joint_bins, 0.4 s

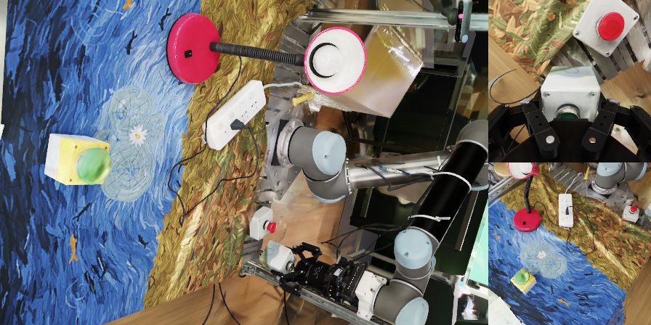R joints 51 -117 123 -96 -83 90, 80 323 114, -9 7 -99, -62 -78 0, 71. Camera 1089 -106 623, -81 15 -56, -58 -19 79

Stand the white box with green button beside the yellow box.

91 136 111 143 129 78 94
